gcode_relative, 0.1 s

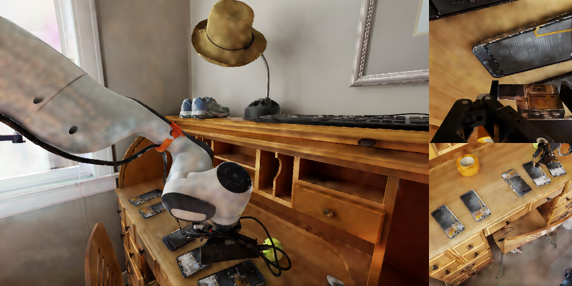R 623 -333 235, 37 43 -82, -73 68 2, 69. Camera 232 -642 638, 78 60 -19, 61 -79 0

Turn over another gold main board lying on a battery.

G91 G1 X-0.1 Y0.6 Z-4.2 A2.4 B-2.1 C-0.6 S28.4
